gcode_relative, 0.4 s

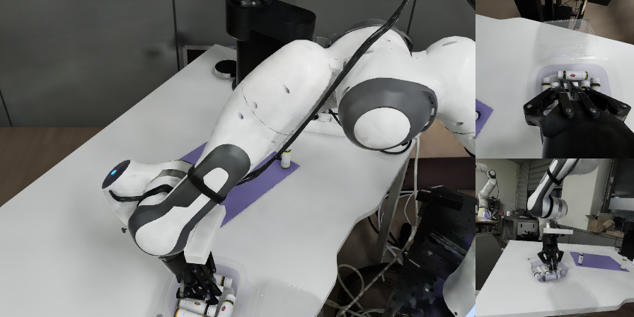R 477 228 32, -49 -12 -86, -23 97 0, 18. Camera 112 762 962, 38 -66 -65, -87 -50 0

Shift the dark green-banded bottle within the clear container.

G91 G1 X0.3 Y0.4 Z17.6 A0.0 B0.0 C0.0 S0.0
